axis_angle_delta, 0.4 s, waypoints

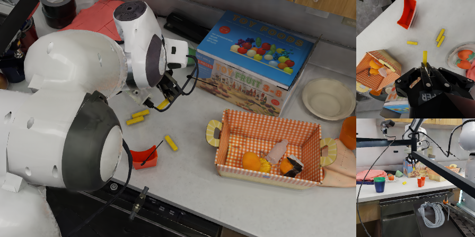R 564 246 136, 21 -11 -97, 16 98 -8, 12. Camera 66 -216 1060, 42 36 -84, 66 -76 0

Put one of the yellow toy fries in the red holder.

position: -12.3 -6.4 0.8; rotation: -0.24 -0.79 -0.57 31.5; gripper: 0.0
